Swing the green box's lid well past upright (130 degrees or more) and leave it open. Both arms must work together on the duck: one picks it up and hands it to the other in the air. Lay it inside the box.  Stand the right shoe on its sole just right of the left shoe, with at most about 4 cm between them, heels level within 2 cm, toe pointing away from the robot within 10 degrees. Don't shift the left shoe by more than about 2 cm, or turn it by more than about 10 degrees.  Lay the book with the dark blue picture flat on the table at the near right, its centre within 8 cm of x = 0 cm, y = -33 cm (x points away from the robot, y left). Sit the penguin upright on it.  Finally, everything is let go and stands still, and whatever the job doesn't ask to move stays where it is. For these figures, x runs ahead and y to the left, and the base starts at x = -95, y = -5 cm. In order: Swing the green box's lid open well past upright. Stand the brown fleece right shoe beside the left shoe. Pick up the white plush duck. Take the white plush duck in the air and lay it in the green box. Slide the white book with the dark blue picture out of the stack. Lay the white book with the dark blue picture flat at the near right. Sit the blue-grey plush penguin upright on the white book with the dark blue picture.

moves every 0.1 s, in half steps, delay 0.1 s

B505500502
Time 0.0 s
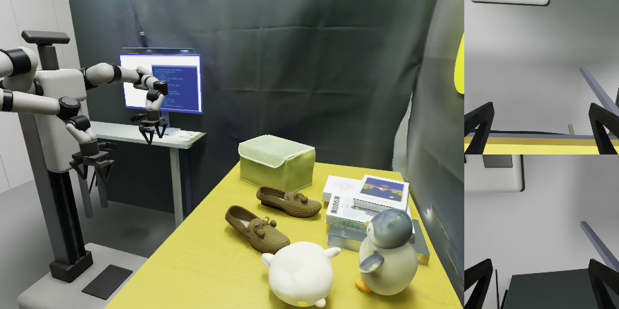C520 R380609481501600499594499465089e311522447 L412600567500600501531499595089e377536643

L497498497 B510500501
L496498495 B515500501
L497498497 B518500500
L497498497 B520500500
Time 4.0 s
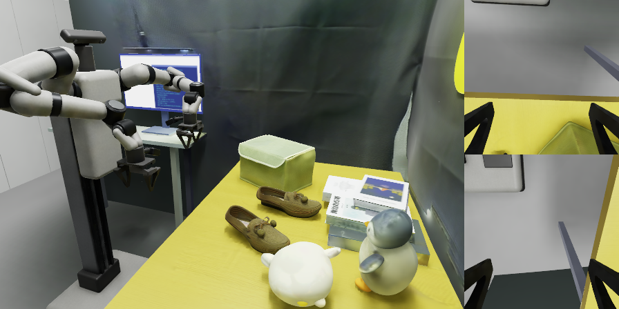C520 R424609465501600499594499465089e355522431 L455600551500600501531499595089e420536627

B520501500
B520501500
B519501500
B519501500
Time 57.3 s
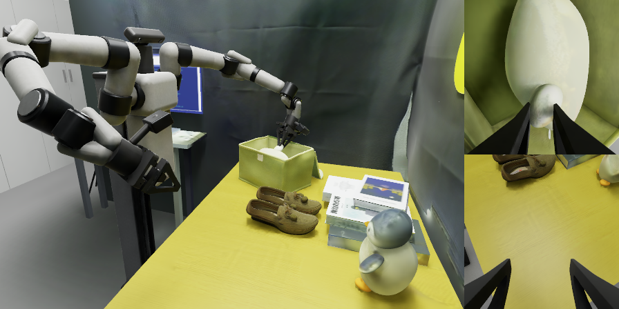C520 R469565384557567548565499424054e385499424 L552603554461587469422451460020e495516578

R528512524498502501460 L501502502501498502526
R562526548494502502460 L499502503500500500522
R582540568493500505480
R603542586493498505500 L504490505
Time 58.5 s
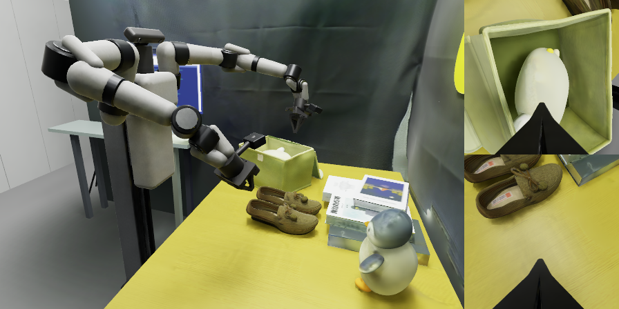C520 R515588424549577540563500422000e413508414 L568584545485590459417466456000e494510577

R601546587496502506500 L589522404481476447500
R608546593495500504500 L578550408482480451500
R609550597495500504500 L571562415484480455500
R605548598496500506500 L550548433486486467500
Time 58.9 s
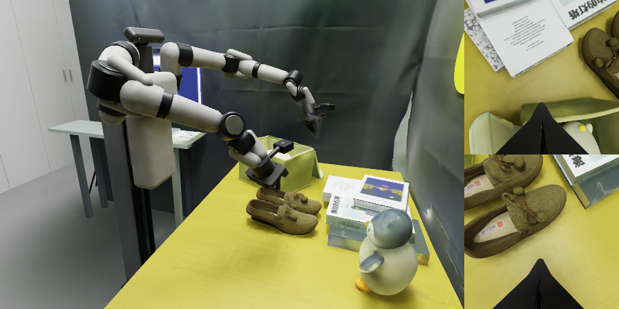C520 R535598440546581536562499422000e435518416 L587587527526582450418492444000e496516577

R600544594496500506500 L530532442490494478500
R576530568 L516510473494496489500
R553520547 L509494490e503512503
R525510517 L506490498e500508506
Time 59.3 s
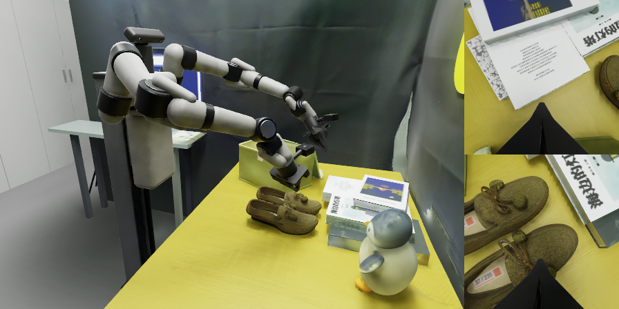C520 R552606457543583535563501422000e454528424 L592594518539575447420499440000e499524576

R511502496
R506498492 L498506507
R505496490 L500504506
R505496490 L501498504
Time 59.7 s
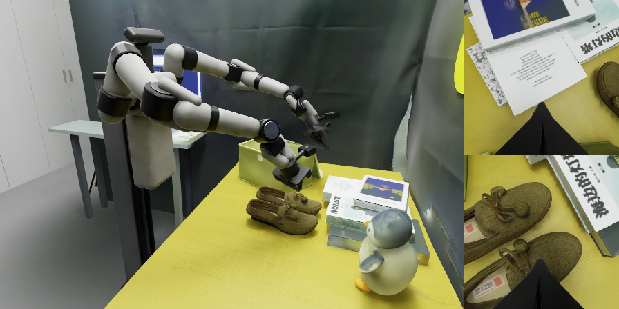C520 R554607459542583536563501422000e456530426 L593592517539574446419499441000e499525576

R505498490
R506498494
R504498494
hold
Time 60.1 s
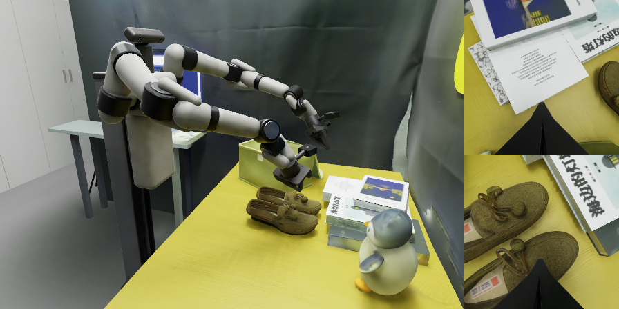C520 R554607458543583534562500422000e456530426 L593592517539574446420499440000e499525576

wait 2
B506502500
B510503500
B515503500
B518504500
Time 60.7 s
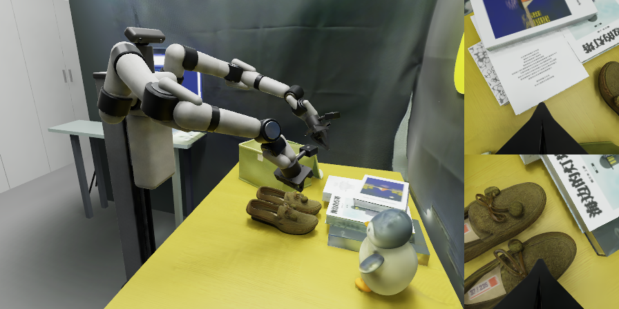C520 R555607457543583534562500422000e457530426 L594593517539575446420499440000e500525576

B519504500
B519504500
B519504500
B519504500
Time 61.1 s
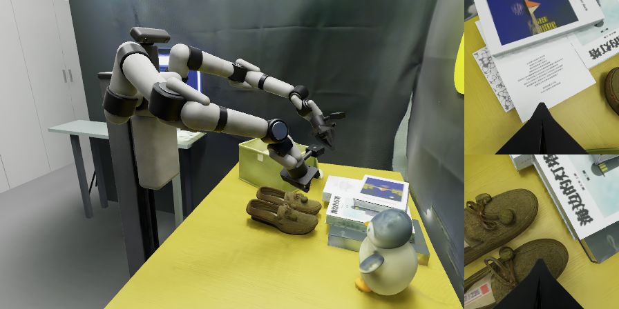C520 R560607456543583534562500422000e462530425 L598593516539575446420499440000e505525575

B519504500
B519504500
B519504500
B519504500
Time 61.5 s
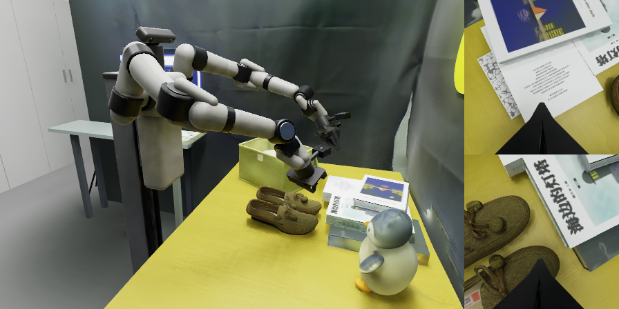C520 R565607456543583534562500422000e467530424 L603593515539575446420499440000e510525574

B519505500
B519505500
B519505500
B519504500
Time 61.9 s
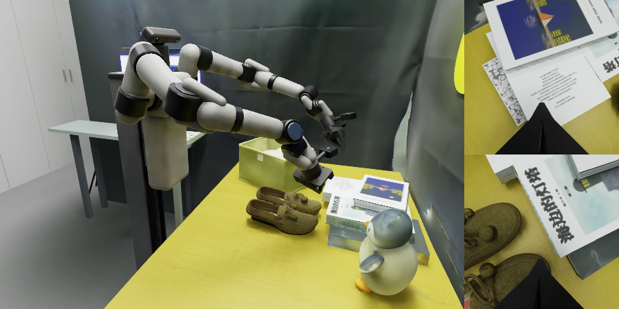C520 R569607455543583534562500422000e472530423 L608593515539575446420499440000e514525573

B519504500
B519504500
B519504500
B519504500
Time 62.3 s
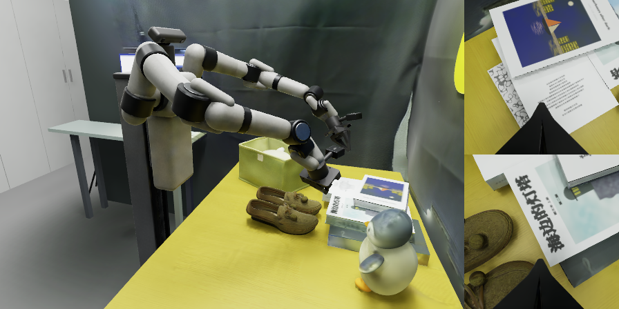C520 R574607454543583534562500422000e476530422 L613593514539575446420499440000e519525573

B519504500
B519504500
B519504500
B519504500
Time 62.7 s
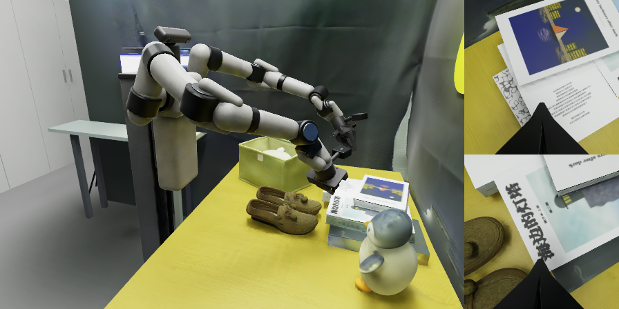C520 R579607453543583534562500422000e481530421 L618593513539575446420499440000e524525572

B519504500
B519504500
B519504500
B519505500
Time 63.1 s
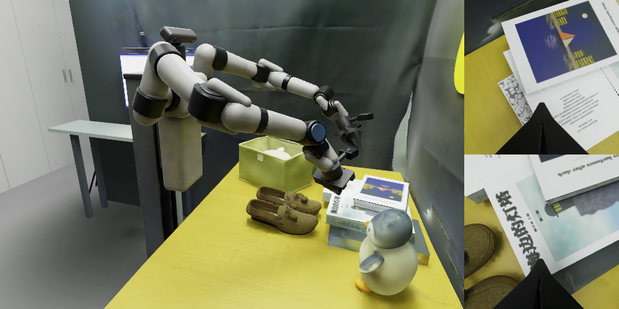C520 R584607452543583534562500422000e486530421 L622593512539575446420499440000e529525571

B519505500
B519505500
B519504500
B519504500
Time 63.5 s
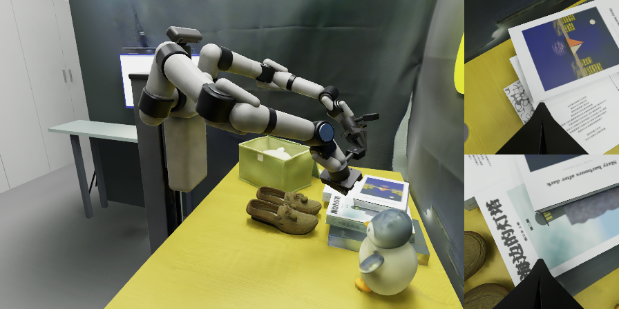C520 R589607452543583534562500422000e491530420 L627593511539575446420499440000e534525570

B519504500
B519504500
B519504500
B519504500
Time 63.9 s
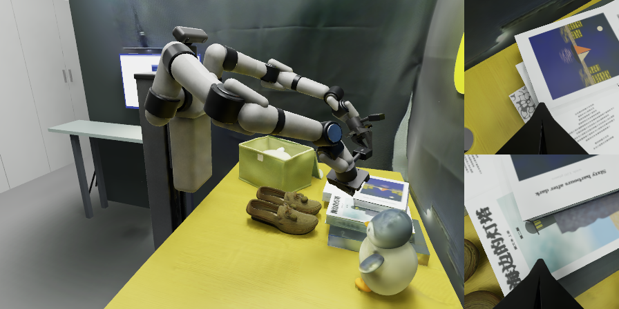C520 R594607451543583534562500422000e496530419 L632593510539575446420499440000e538525569

B519504500
B519504500
B519504500
B519504500
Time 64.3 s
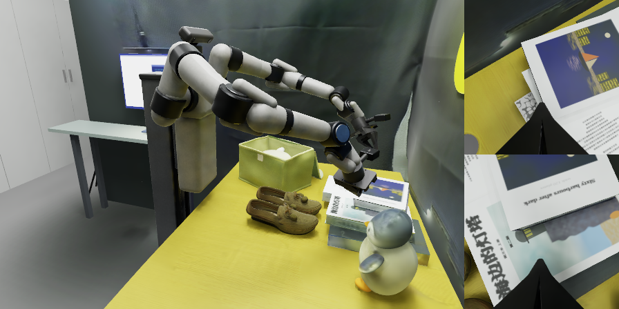C520 R598607450543583534562500422000e500530418 L637593510539575446420499440000e543525568

B519504500
B519504500
B519505500
B519505500
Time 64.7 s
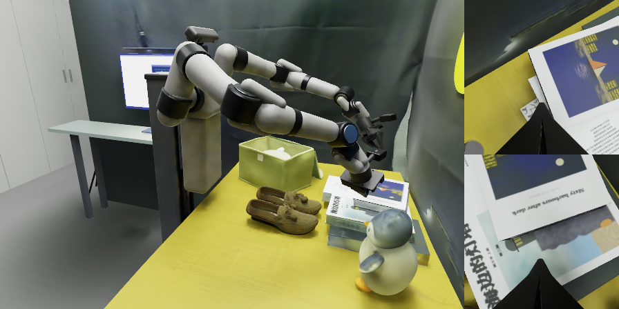C520 R603607449543583534562500422000e505530417 L642593509539575446420499440000e548525568

B519505500
B519504500
B519504500
B514503500
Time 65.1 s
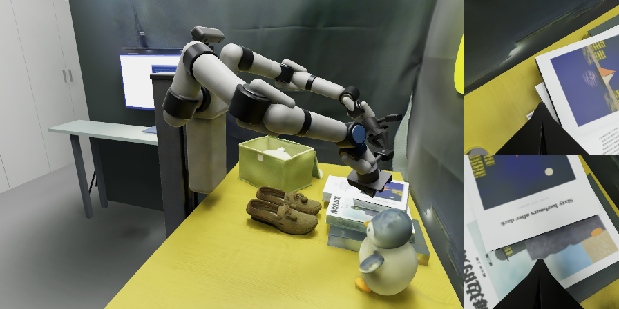C520 R608607448543583534562500422000e510530417 L646593508539575446420499440000e553525567

B510502500
B505502500
hold
hold
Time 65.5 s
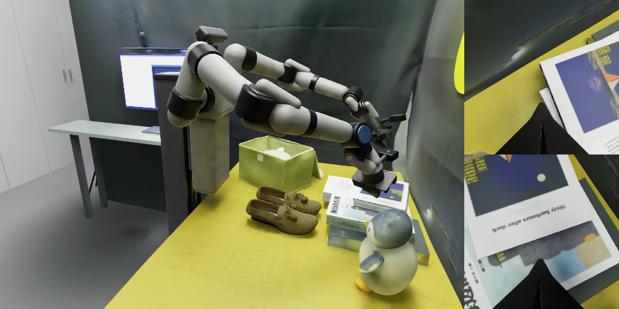C520 R611607448543583534562500422000e513530416 L649593508539575446420499440000e556525566

hold
R501506502 L500514500
R501510502499500503500 L497530499
R503526501 L495566493
R504536505 L495592491500502500500
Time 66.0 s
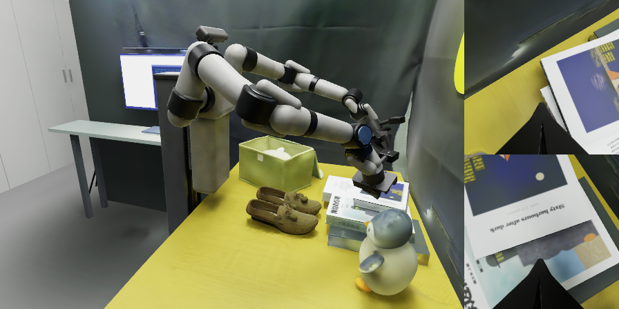C520 R611608447543584533562499421000e513531416 L649596508540575447420500440000e556527566

R503546508 L491606486
R504544511 L486602479
R509540518 L487578475
R513538525 L485558471
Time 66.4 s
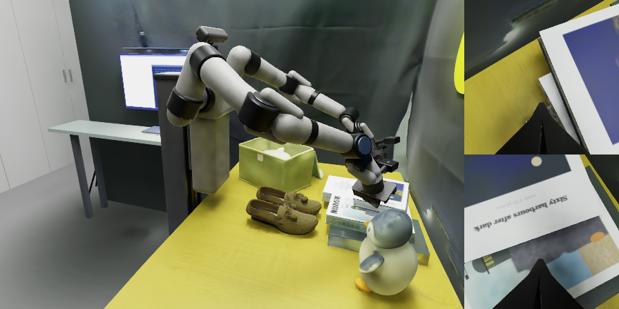C520 R612616447543584533562499421000e515535418 L648616508539576448420500440000e557536563

R515524531 L488526466
R515510531 L490506465
R516498526 L489494470
R514498522 L487494469
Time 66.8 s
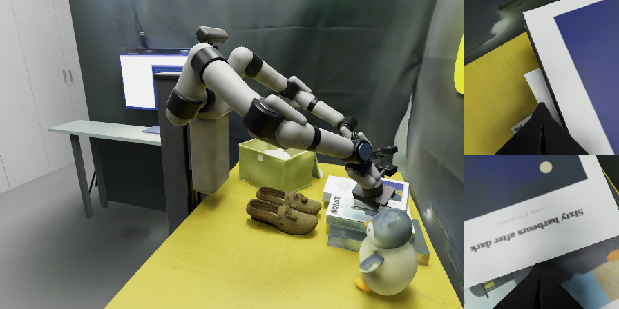C520 R615620452543584533562500421000e518539422 L646622505540576448420501440000e558540562

R510498522 L487496477
R506498521 L491496482
R503498520 L491496482
R503498520 L491498482
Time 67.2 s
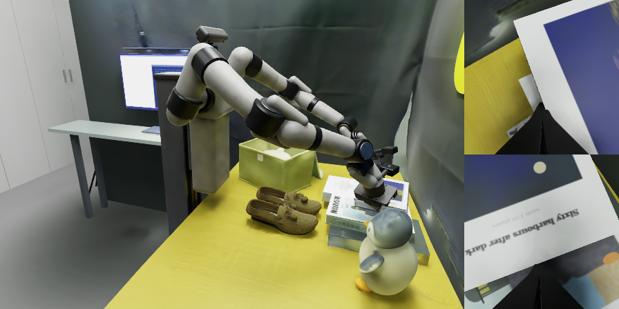C520 R616620452543585532561499421000e519539423 L645622504541575449421502439000e558540562

R503498520 L491498480
R502498518 L491496480
R502498518 L491498480
R502498518 L493498481
R502498518 L493498481
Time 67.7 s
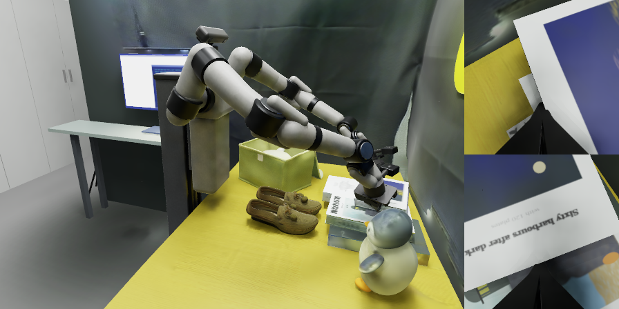C520 R616620452543585531561499421000e519539423 L645622504541576449421502439000e558540562

R502496518 L493498481
R502496518 L494498483
R502498518 L493498481
R502498516 L493498481
R502496518 L493498481
R502496518 L493498481
R502498518 L493498481
R502496518 L493496481
R502496518 L493494479
R498496518 L486492479496506501500
R493496517502498499500 L481492477496508501500
R479496514 L472492474496510501500
R466496512 L464492471496512499500
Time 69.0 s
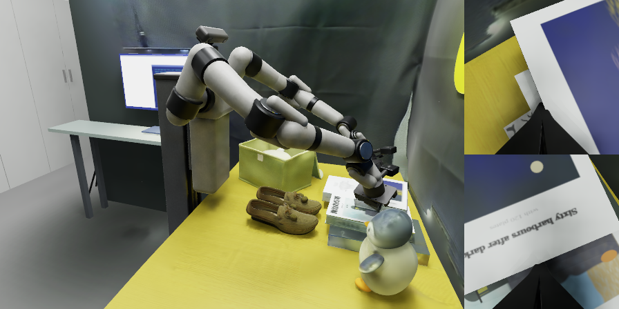C520 R615620451543585530560497420000e519539422 L643622504540576449420502440000e557539563

R459494510 L454490468496514499500
R457492509506498500500 L452490466496514499500
R452492509506498500500 L450490467496516499500
R450492509 L448490468496516499500
